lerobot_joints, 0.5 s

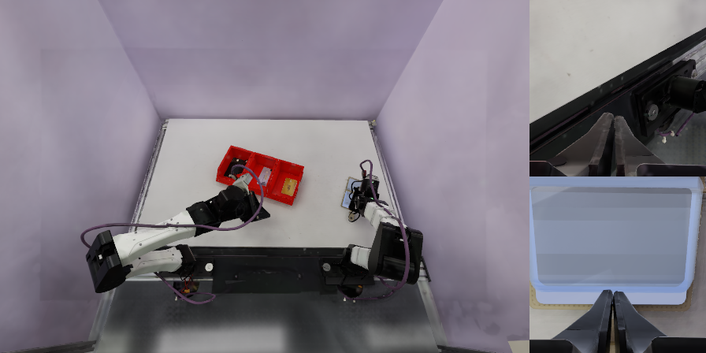R joints -15 72 26 -11 5 6, 249 -379 25, 52 -22 -83, -38 -93 1, 0. L joints -56 61 40 -13 3 -61, 152 6 182, 42 -72 -55, -15 -65 74, 0. Camera -169 13 969, 52 0 -86, 0 -100 0
{"right_j1.pos": -14.8, "right_j2.pos": 71.8, "right_j3.pos": 26.4, "right_j4.pos": -11.4, "right_j5.pos": 5.1, "right_j6.pos": 6.3, "right_grip.pos": 0, "left_j1.pos": -56.2, "left_j2.pos": 60.7, "left_j3.pos": 39.5, "left_j4.pos": -12.8, "left_j5.pos": 3.4, "left_j6.pos": -61.1, "left_grip.pos": 0}

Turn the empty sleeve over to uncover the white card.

{"right_j1.pos": -15.7, "right_j2.pos": 76.2, "right_j3.pos": 30.8, "right_j4.pos": -11.5, "right_j5.pos": 4.2, "right_j6.pos": 5.8, "right_grip.pos": 0, "left_j1.pos": -56.2, "left_j2.pos": 60.7, "left_j3.pos": 39.5, "left_j4.pos": -12.8, "left_j5.pos": 3.4, "left_j6.pos": -61.1, "left_grip.pos": 0}
